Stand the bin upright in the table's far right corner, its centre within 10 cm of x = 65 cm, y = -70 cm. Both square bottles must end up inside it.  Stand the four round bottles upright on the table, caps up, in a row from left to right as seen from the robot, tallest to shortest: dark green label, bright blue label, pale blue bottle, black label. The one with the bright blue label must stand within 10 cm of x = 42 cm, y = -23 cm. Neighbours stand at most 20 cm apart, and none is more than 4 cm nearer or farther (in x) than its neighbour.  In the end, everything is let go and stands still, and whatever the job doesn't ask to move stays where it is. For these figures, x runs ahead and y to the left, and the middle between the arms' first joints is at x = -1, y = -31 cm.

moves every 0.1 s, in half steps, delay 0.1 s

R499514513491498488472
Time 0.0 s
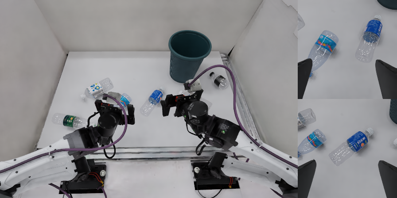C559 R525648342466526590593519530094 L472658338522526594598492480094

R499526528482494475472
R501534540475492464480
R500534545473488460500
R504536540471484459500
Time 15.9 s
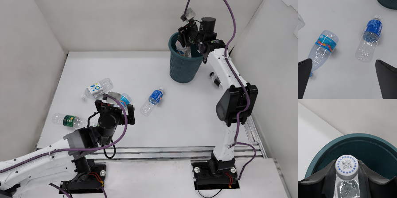C559 R541642432453530583582481554029 L472658338522526594598492480094

R514534549491514525490
R516542550491516525490
R516538547491516525490
R515530540495514523490
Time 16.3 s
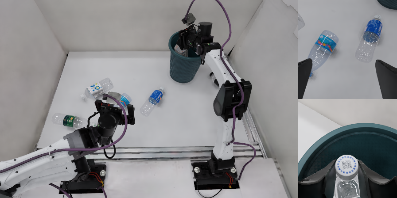C559 R542652436455533583586492550029 L472658338522526594598492480094

R515520537496512521490
R514510534500512519490
R513504532501510517490
R512498531503510514490
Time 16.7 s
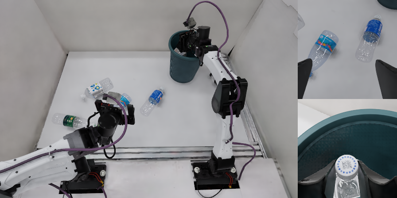C559 R544661440457537583589504545029 L472658338522526594598492480094

R509496527504508512490
R510492525505506510490
R511490523505506510490
R511490523505506510490
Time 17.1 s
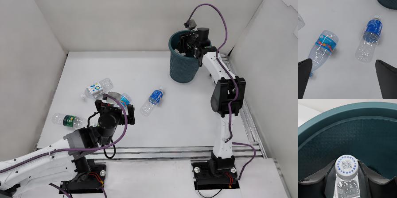C559 R544665441458537583590508543029 L472658338522526594598492480094

R511492523505506510490
R510490522506506509490
R506484520507504507490
R507480519509504505490
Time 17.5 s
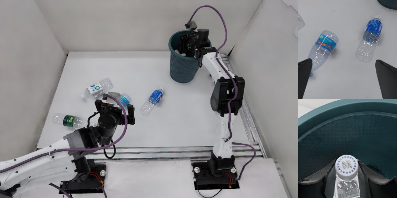C559 R545667442458538583591511541029 L472658338522526594598492480094

R506476518510502504490
R507476516510502504490
R507476516510502504490
R507476516510502504490
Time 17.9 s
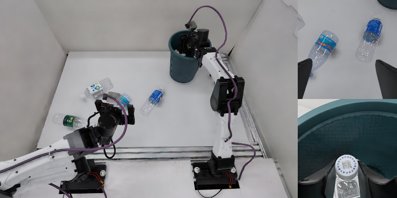C559 R545667443458538583591511541029 L472658338522526594598492480094

R508480514508502502490
R505484510506502501490
R501494506
hold
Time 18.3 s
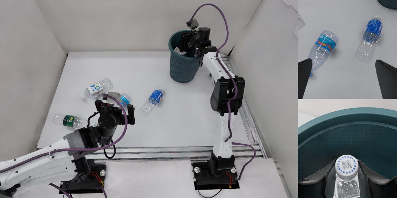C559 R546664445459534585591511540029 L472658338522526594598492480094

hold
hold
hold
hold
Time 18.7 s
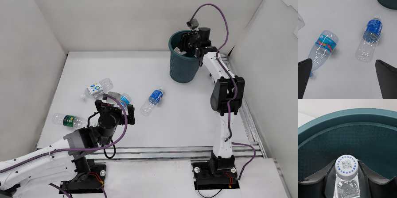C559 R546664445459534585591511540029 L472658338522526594598492480094

hold
R498500499500500500522 L484512523492506509472
R500498500500500500522 L465522545484512518472
R500498500500500500521 L465522545484514518480
L469522542480524521500
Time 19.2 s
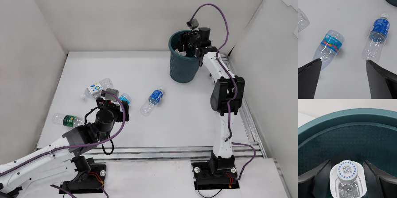C559 R546664445459533585591511540050 L464662344517533593599496484066

L479516538478534520500
R499504497 L479508538482532517500
R499504497 L471510539482534517500
R499504497 L473514535481540519500
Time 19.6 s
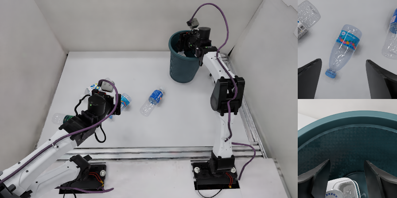C559 R546663445459533585591511540050 L457667351520546587597503476066

R499504497 L470512538482538517500
R505490489 L461512540483538516500
R508474479 L464514536483540513500
R513460471 L456514537484540511500
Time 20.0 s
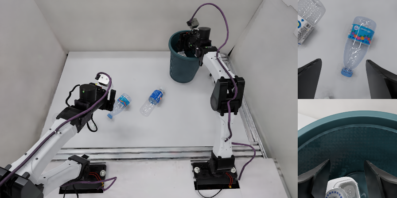C559 R546663445459533585591511540050 L448673358525558577594506465066

R521438459498504499500 L454516537486540510500
R528414447499508497500 L453518534488542509500
R537392440502510497500 L451520533489542507500
R530408451504508498500 L472508523495534504500
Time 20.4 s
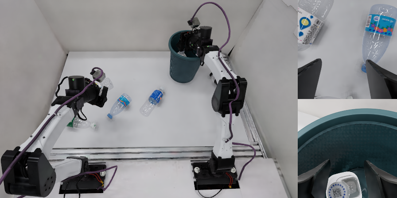C559 R547659442460534585591511539050 L438678363529567568589507455066

R541424445501512498500 L473508521496534502500
R548448441498516496500 L470512519497534501500
R556458431493520496500 L452518529494536501500
R546460444495516497500 L460512522496526500500
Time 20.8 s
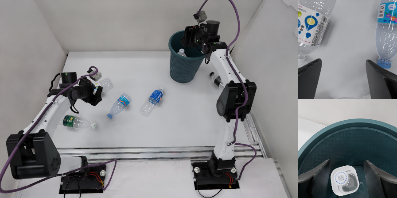C559 R551648436464532588593509535050 L430683367535571561584506445066

R551450440499518497500 L466512517496530500500
R558454432499518497500 L467508515498530499500
R566464423497520498500 L456512522497532498500
R574460419499520497500 L451518519497528498500
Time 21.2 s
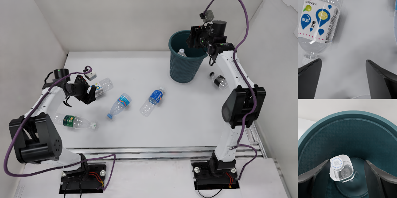C559 R558643427472534590596508527050 L420688371539575554578504437066

R575458417501520498500 L462516512495528497500
R570466416499520497500 L472510507498526496500
R568470417499520497500 L480504506499524494500
R566476416499520497500 L481504505499520494500
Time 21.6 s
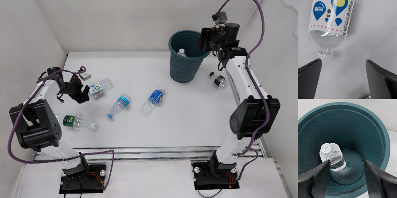C559 R569636417481532593598506518050 L412693374542577547572503430066

R565484413497520498500 L486504503500518493500
R566484412498520499500 L496498500500514493500
R566484412498522499500 L506492499501510491500
R564486412498522499500 L513486498502508492500
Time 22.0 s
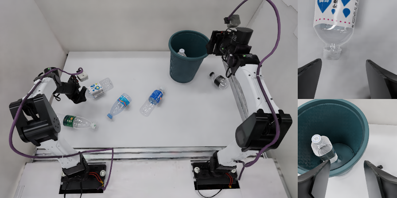C559 R578633405490531595600505509050 L408696374544578544568503427066

R561488413499522497500 L513484501504506490500
R561492413499522497500 L512484500502506492500
R561498413498522499500 L512484500502506492500
R561498413498522499500 L510486499502504492500
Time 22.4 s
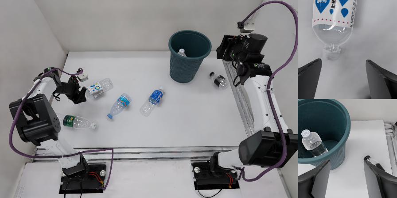C559 R587628393501528596600504498050 L409695374546578544567502426066

R559500412498522499500 L507490500501502494500
R552506415497520498500 L504496498
R538512434496516500500
R532514444496512500500
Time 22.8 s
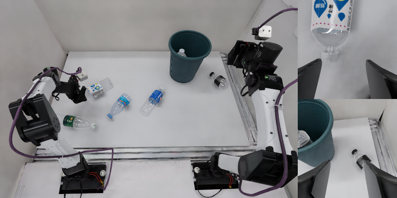C559 R595625382511524596599503488050 L410694374548576544566501425066

R527520453493512500500
R526526455493512500500
R522522457493510500500
R520518460496508500500
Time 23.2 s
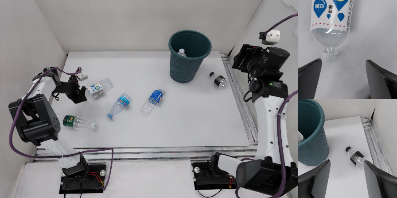C559 R599625377515524596599503483050 L410694374549576544566501425066

R518518467496508500500
R514520469493506500500
R512520472493506500500
R512520472493506500500
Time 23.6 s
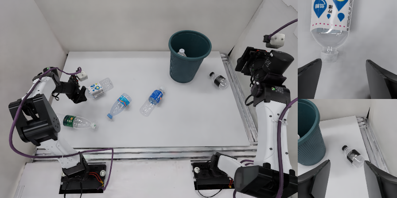C559 R601624373519523596598503480050 L410694374549576544566501425066

R512520472494506501500
R509522477493504500500
R507522481493502500500
R504522486493502500500
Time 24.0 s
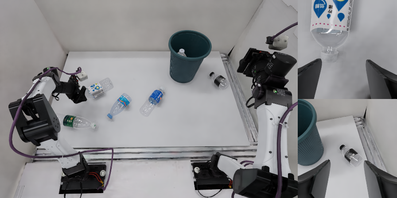C559 R602624372520522595598503479050 L410694374549576544566501425066

R503524488493502500500
R500524488493500500500
R500524488493500500500
R502518489494500501500
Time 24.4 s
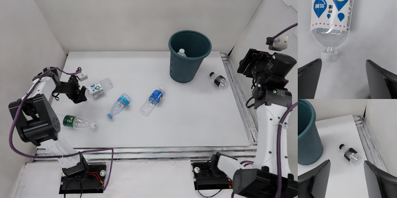C559 R602625371521523595598503478050 L410694374549576544566501425066

R501510494
R500506496
R498502499
hold
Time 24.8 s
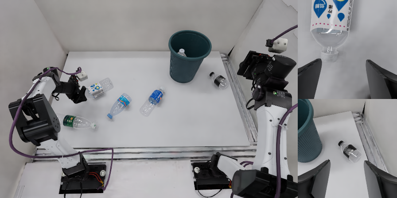C559 R603627370521525594597503477050 L410694374549576544566501425066

hold
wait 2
L480512518499512502500
L461524532499522502500
L457532535497524501500
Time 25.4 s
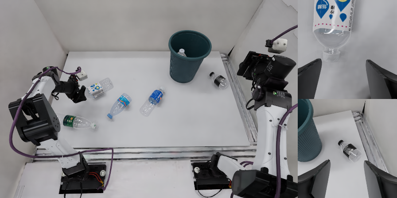C559 R603627370521525594597503477050 L407693378548576544564504424066

L481558507490520496500
L510562483490516494500
L522554480493512493500
L522550483494508491500
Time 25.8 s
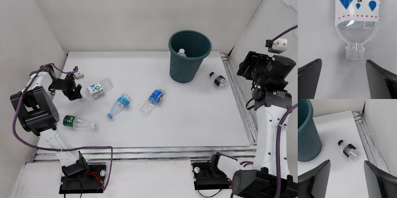C559 R603627370521525594597503477050 L401699381548577541560505420066

L522550483494506491500
L523550486494506491500
L523546486494506491500
L522544488495506492500
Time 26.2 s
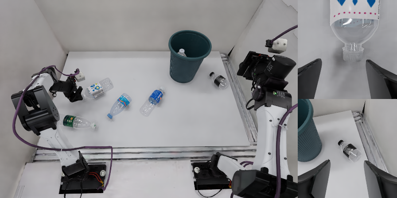C559 R603627370521525594597503477050 L401702380549578540559504420066

L522544488495504492500
L523546486495504490500
L523544486495504490500
L521538485494504491500
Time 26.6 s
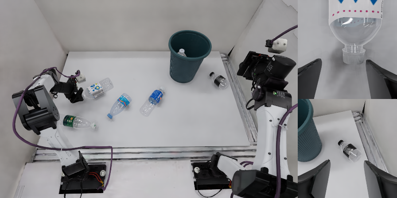C559 R603627370521525594597503477050 L401705381549578540559505419066

L524532484494504491500
L523526486495504490500
L523526486495504490500
L522526483494504491500
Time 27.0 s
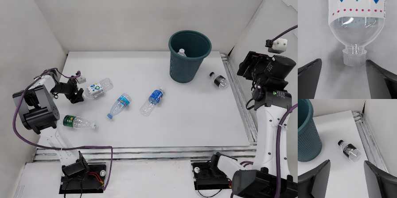C559 R603627370521525594597503477050 L401706381549578540559505419066

L524524484494504491500
L521522485494504491500
L515514491497504493500
L509504496
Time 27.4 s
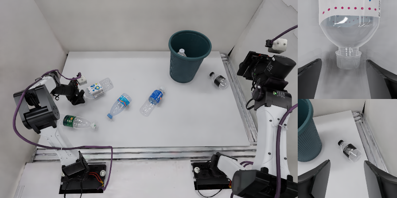C559 R603627370521525594597503477050 L403709379551577538559501419066

L507500497
L503498499
hold
hold
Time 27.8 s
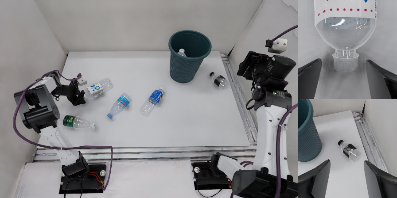C559 R603627370521525594597503477050 L403709379553576538558501418066

hold
L501498498500500500460
L500500500500500500460
L500500500500500500460
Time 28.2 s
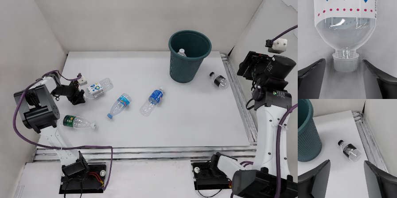C559 R603627370521525594597503477050 L403709379553576538558501418042

L500498500500500500471
L503470502500500500473
L509440505499500502473
L533428515496502502473
